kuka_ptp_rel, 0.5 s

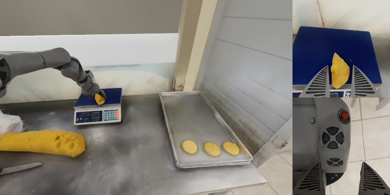R joints -86 0 0 -69 0 -34 1, -23 -230 -401, -2 0 -100, 0 -100 0, 119. L joints -43 46 109 -55 -124 47 18, 746 354 145, 48 -4 -88, 10 -99 10, 68. Base. Camera 56 23 647, 81 -1 -59, -1 -100 0

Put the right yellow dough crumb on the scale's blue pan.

R: GRIP(119.2)
L: PTP_REL {A1 -1.70, A2 0.62, A3 -0.30, A4 -0.73, A5 -1.07, A6 1.79, A7 1.56}
L: GRIP(69.4)
